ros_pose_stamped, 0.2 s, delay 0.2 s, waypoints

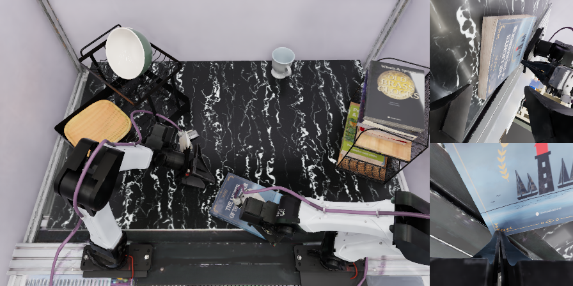R 64 -140 33, 21 12 -97, 72 -69 7, 0. L 223 52 62, -6 -87 -48, -7 -48 88, 66. Camera -172 10 975, 50 1 -86, 1 -100 -1
right_pose: {position: {x: 0.0635, y: -0.1404, z: 0.0327}, orientation: {x: -0.911, y: -0.393, z: -0.120, w: 0.013}}
right_gripper: {position: 0.0000}
left_pose: {position: {x: 0.2225, y: 0.0523, z: 0.0623}, orientation: {x: 0.859, y: -0.046, z: -0.007, w: 0.509}}
left_gripper: {position: 0.0657}

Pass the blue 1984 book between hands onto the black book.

right_pose: {position: {x: 0.0625, y: -0.1374, z: 0.0189}, orientation: {x: -0.912, y: -0.390, z: -0.123, w: 0.016}}
left_pose: {position: {x: 0.2279, y: 0.0402, z: 0.0603}, orientation: {x: 0.809, y: -0.134, z: 0.021, w: 0.572}}
left_gripper: {position: 0.0660}
